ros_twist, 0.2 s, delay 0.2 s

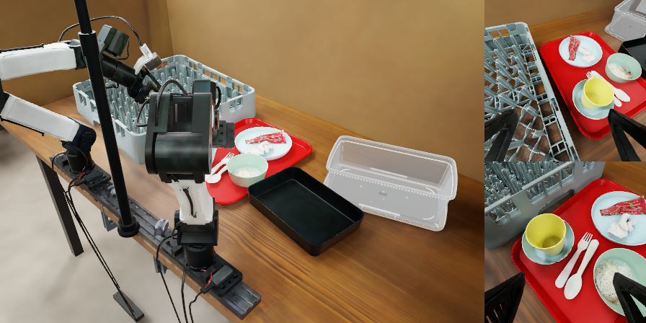R 240 -31 145, 52 51 -69, 67 -74 -4, 95. L 254 185 210, 69 -42 -59, -49 -87 3, 95. Camera -364 -705 711, 60 55 -58, 67 -74 0

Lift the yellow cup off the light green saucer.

right_twist: {linear: {x: -0.015, y: 0.036, z: -0.020}, angular: {x: -0.11, y: 0.07, z: 0.10}}
right_gripper: {position: 0.095}
left_twist: {linear: {x: 0.004, y: -0.001, z: -0.001}, angular: {x: -0.02, y: 0.01, z: 0.01}}
left_gripper: {position: 0.095}
